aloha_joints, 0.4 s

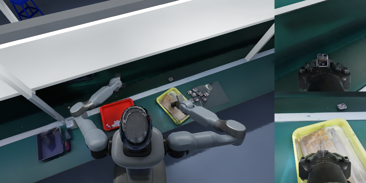R joints 4 11 -65 112 90 -28 19, 459 -309 41, 50 17 -85, 32 -95 0, 7. L joints -1 -54 43 -78 -106 41 -47, 665 160 40, 49 -7 -87, -13 -99 0, 38. Camera -168 -18 1362, 50 2 -87, 0 -100 -2
[-0.021, -0.950, 0.750, -1.363, -1.858, 0.724, -0.821, 0.36, 0.076, 0.195, -1.142, 1.959, 1.563, -0.485, 0.335, 0.07]

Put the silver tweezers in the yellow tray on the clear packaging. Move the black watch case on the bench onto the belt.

[-0.101, -0.987, 0.880, -1.270, -1.849, 0.687, -0.707, 0.26, 0.072, 0.192, -1.147, 1.943, 1.547, -0.472, 0.319, 0.00]
